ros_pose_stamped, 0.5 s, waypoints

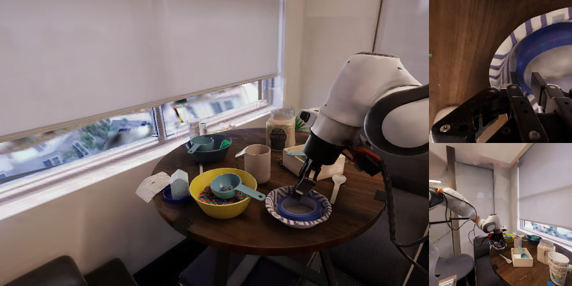R 523 142 42, 32 13 -94, -37 93 1, 20. Camera 292 620 400, 69 -62 -38, -69 -72 -8
pose: {position: {x: 0.5233, y: 0.1424, z: 0.0416}, orientation: {x: -0.184, y: 0.967, z: 0.036, w: 0.172}}
gripper: {position: 0.0200}

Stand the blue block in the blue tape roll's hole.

pose: {position: {x: 0.5234, y: 0.1247, z: 0.0969}, orientation: {x: -0.170, y: 0.971, z: 0.036, w: 0.165}}
gripper: {position: 0.0600}
